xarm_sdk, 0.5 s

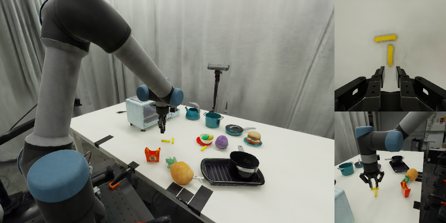R 496 259 84, 0 0 -100, -76 -65 0, 22. Camera 30 -385 509, 57 74 -36, 79 -62 -1
arm.set_servo_cartesian([495.6, 258.8, 84.0, 179.7, -0.1, -49.6])
arm.set_gripper_position(215)

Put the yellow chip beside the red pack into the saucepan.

arm.set_servo_cartesian([504.5, 248.4, 47.0, 179.8, -0.1, -50.7])
arm.set_gripper_position(403)
